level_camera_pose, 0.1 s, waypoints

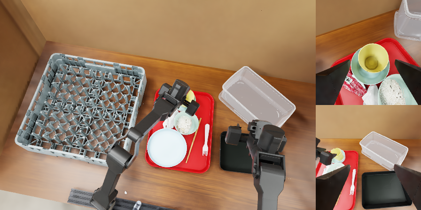R 334 844 265, 13 65 75, 98 0 -18, 86. L 119 1034 479, 40 74 55, 81 0 -59, 86. Camera 1158, 0 92 39, 100 0 0
R583711316513565575598500482086 L530758370540574555581500441086

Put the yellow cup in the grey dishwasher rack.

L532765371540574554581500441086
